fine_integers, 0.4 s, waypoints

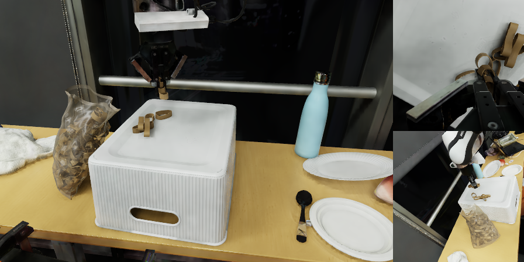R 655 -10 241, 1 -1 -100, -66 75 -1, 11. Camera 88 -268 443, 86 25 -45, 29 -96 1
65487,-1024,24073,-10997,29382,-202,1101

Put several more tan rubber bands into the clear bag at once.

63166,6518,26464,-3006,31333,83,0
